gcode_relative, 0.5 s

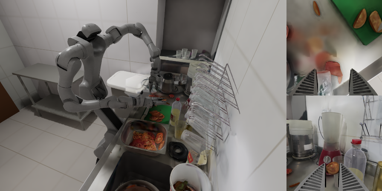R 500 100 210, 78 60 -18, 62 -79 3, 30. L 327 409 90, 0 0 -100, -59 -81 1, 78. Camera 656 -802 878, -28 77 -56, 94 34 0

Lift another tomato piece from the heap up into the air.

T1 G91 G1 X7.4 Y-16.7 Z-0.3 A-0.1 B-0.2 C-1.4 S25.9
T2 G91 G1 X-3.0 Y2.8 Z-10.7 A0.2 B-0.1 C-0.5 S79.6
